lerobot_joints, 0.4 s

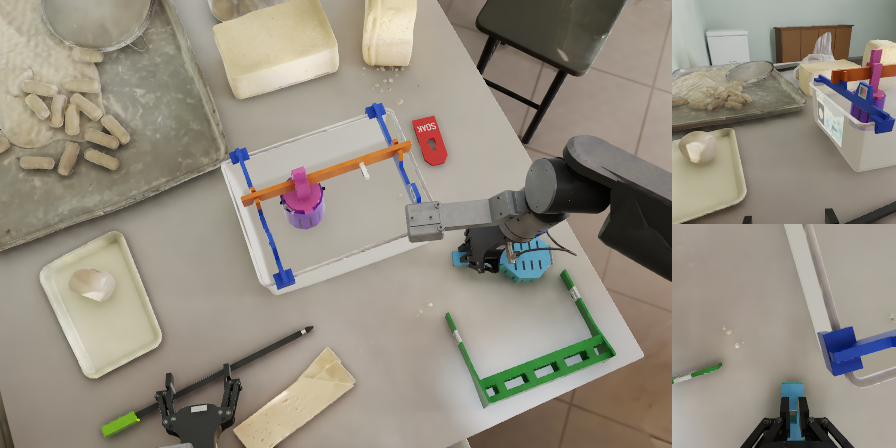R joints 31 66 -46 -108 5 50 64, 365 -249 52, 8 21 -97, 94 -34 0, 7. L joints 45 14 8 -118 -4 -1 -1, 341 162 49, 92 -23 -31, -24 -97 0, 70. Camera 181 27 968, 30 -12 -94, -38 -93 0
{"right_j1.pos": 31.4, "right_j2.pos": 65.6, "right_j3.pos": -46.2, "right_j4.pos": -108.1, "right_j5.pos": 5.0, "right_j6.pos": 50.1, "right_j7.pos": 64.3, "right_grip.pos": 10, "left_j1.pos": 44.7, "left_j2.pos": 13.7, "left_j3.pos": 7.8, "left_j4.pos": -117.9, "left_j5.pos": -4.1, "left_j6.pos": -0.8, "left_j7.pos": -0.9, "left_grip.pos": 100}

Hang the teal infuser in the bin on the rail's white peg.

{"right_j1.pos": 31.0, "right_j2.pos": 64.4, "right_j3.pos": -47.0, "right_j4.pos": -107.0, "right_j5.pos": 4.4, "right_j6.pos": 49.4, "right_j7.pos": 63.2, "right_grip.pos": 48, "left_j1.pos": 44.7, "left_j2.pos": 13.7, "left_j3.pos": 7.8, "left_j4.pos": -117.9, "left_j5.pos": -4.1, "left_j6.pos": -0.8, "left_j7.pos": -0.9, "left_grip.pos": 100}
